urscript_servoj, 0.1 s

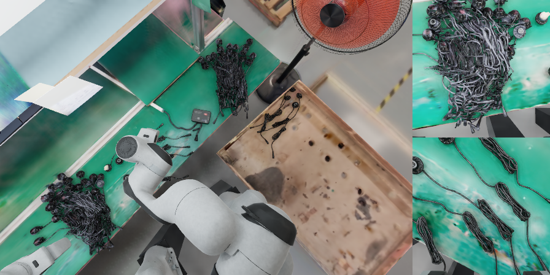R joints 14 -9 5 -145 1 137 25, 423 -87 371, 1 0 -100, 62 -78 1, 51. L joints 10 -39 18 -156 9 121 64, 309 387 457, 6 -4 -100, 1 -100 4, 78. Camera 226 -239 1246, 13 -10 -99, -59 -81 0
servoj([0.2500, -0.1631, 0.0820, -2.5390, 0.0136, 2.3874, 0.4291]) # right
rq_move(89) # right
servoj([0.1797, -0.6746, 0.3115, -2.7222, 0.1555, 2.1066, 1.1183]) # left
rq_move(0) # left

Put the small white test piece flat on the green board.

servoj([0.2837, 0.0156, 0.1064, -2.4066, 0.0105, 2.4139, 0.2976]) # right
rq_move(86) # right
servoj([0.1892, -0.6462, 0.3182, -2.7068, 0.1784, 2.0967, 1.1333]) # left
